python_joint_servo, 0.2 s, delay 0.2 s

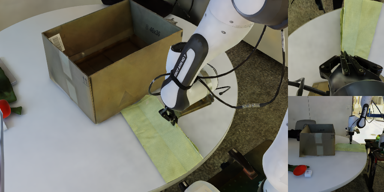R joints -3 21 3 -146 -5 167 8, 443 2 55, 1 0 -100, 7 100 0, 9. Camera -90 466 881, 61 -37 -70, -53 -85 0
arm.servo_j([-0.054, 0.364, 0.044, -2.551, -0.086, 2.918, 0.137])
arm.gripper.move(0.009)

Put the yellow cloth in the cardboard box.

arm.servo_j([-0.042, 0.118, 0.118, -2.618, -0.033, 2.734, 0.189])
arm.gripper.move(0.000)
